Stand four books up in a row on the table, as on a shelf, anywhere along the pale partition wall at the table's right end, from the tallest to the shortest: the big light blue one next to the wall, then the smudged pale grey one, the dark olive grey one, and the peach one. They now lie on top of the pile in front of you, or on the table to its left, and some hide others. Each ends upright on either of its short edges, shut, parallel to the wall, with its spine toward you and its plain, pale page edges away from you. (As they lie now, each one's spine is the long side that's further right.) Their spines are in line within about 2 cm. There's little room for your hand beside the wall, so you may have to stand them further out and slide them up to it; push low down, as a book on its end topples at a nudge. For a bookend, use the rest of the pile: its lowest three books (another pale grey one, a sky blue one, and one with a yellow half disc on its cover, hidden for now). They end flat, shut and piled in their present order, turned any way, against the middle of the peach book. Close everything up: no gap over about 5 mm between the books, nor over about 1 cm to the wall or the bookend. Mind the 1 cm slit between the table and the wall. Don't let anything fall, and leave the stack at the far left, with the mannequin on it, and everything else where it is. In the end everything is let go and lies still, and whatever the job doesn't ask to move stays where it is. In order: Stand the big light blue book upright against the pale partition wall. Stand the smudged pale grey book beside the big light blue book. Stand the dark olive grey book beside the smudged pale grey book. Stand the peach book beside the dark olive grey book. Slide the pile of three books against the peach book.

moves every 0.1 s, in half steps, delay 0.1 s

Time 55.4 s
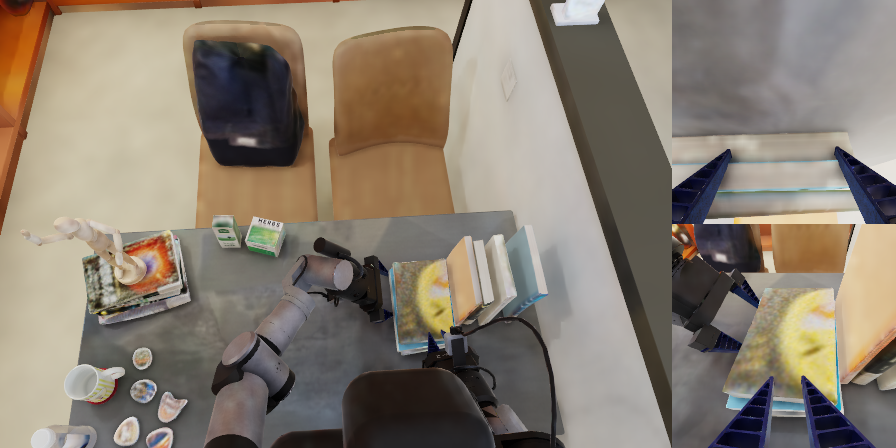C566 R559789311477557579597507523029e610738203 L538812338558582504492501600104e464736280

R439448562471480516500 L411462473501496504500
R451446546464486509500 L411464461500494502500
R462436529462490501500 L405466456500492502500
R475436517456496494500 L403468460499490504500
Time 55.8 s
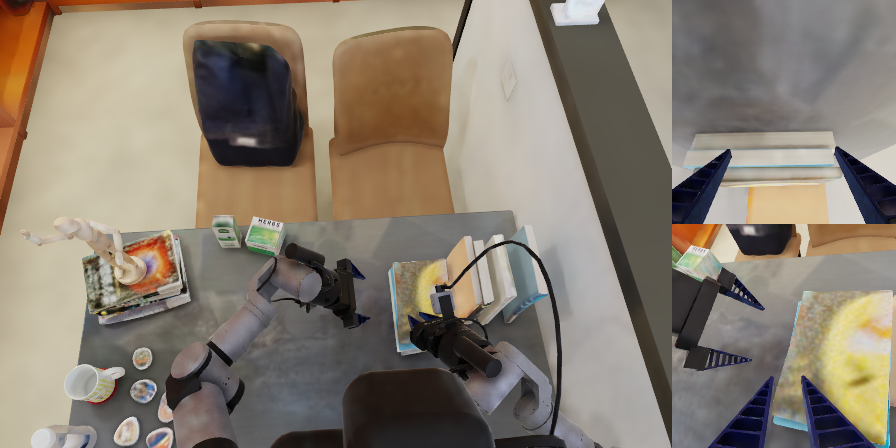C566 R547780319461572557592526530029e619741238 L519804332556583506488501599104e441736275

R476434513457498492500 L403468458499490504500
R476436513457498492500 L403468458499490504500e421492434
R476446513459502492500 L401470458499490504500e427488431
R476456513461508492500e462432608 L401468460500488502500
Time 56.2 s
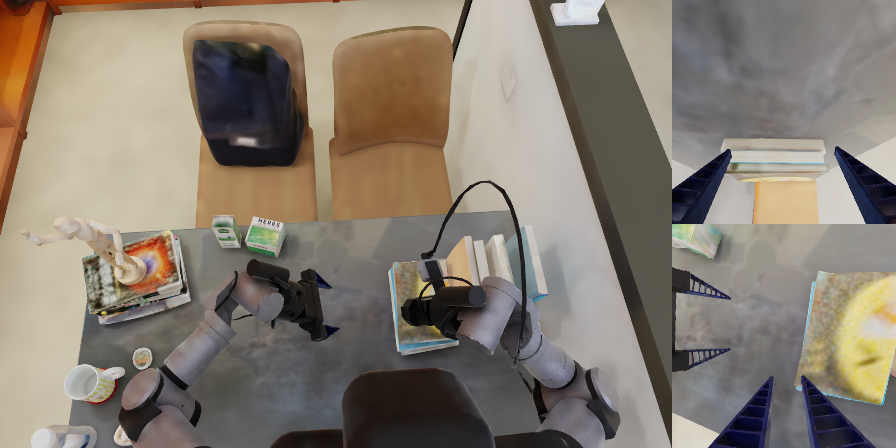C566 R542768319465589528593529523029e612735271 L499798324552585510480500598104e422733263

R476472511467514493500e474432581 L399470459499488504500
R486484514471520492500 L401470460499488504500
R484498510475526492500 L410472465500488502500
R482506514481530491500 L419476470499490504500
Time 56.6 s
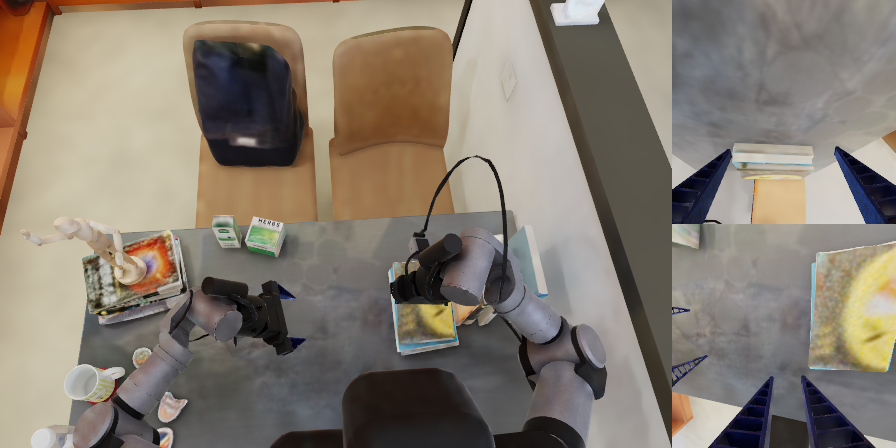C566 R538763321472596509596528504029e604725287 L478792316549586514472500596104e409727250

R486522514487536490500e486472524 L447484478500494502500e477482460
R488532516493542489500e491474519 L467490487e490494472
R493540517498544486500 L487496492
R491544519500546486500 L494498497
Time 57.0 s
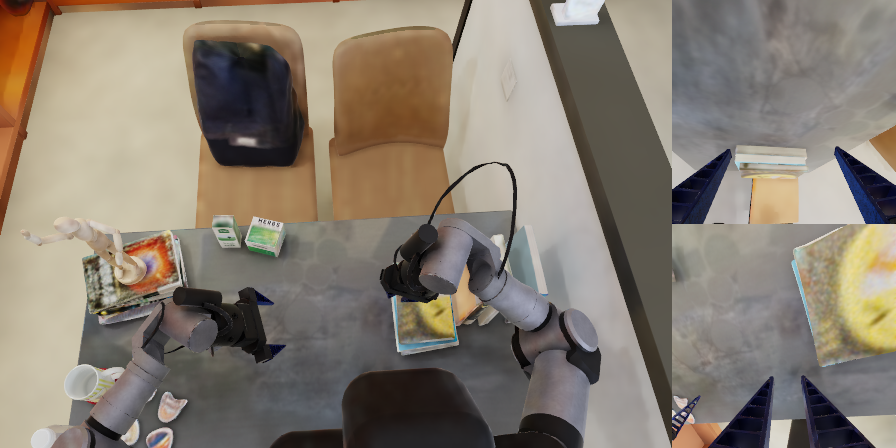C566 R535768324482598509594520474029e599721292 L468789313548586516468500595104e404722242

R488546516500548486500
R490546517500548486500e473490516
R490546517500546486500e473482518
R495546520500548484500
